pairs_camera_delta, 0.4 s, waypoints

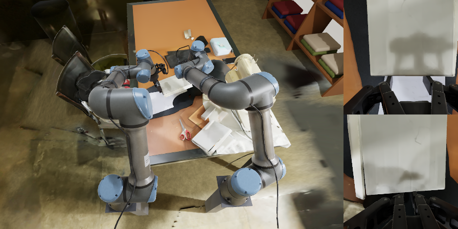R 117 -261 1324, -12 45 89, -39 -84 37, 15. L -89 -183 1289, 26 52 81, 39 71 -58, 59. Camera 1074, -2 -54 -84

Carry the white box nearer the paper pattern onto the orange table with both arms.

R: position x=-83 y=-41 z=+43 rotation rx=+4.5 ry=+4.3 rz=+9.9 grip=+1 | L: position x=-90 y=-80 z=+64 rotation rx=+4.9 ry=+4.3 rz=+10.1 grip=-1
